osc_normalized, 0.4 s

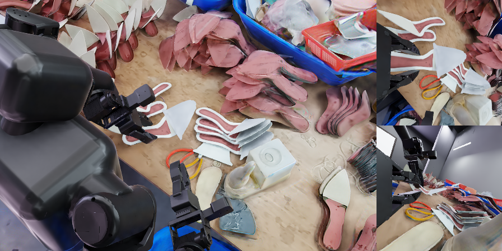R 263 -132 101, 63 77 -6, 30 -32 -90, 21. L 311 28 71, 44 -25 -86, -52 -85 -2, 48. Camera -70 -452 1038, 41 35 -84, 64 -77 0

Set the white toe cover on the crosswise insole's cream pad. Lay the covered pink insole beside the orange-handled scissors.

[-0.001, -0.001, -0.001, 0.002, -0.002, 0.000, 0.54, 0.018, 0.002, -0.157, -0.082, -0.102, 0.303, 0.36]
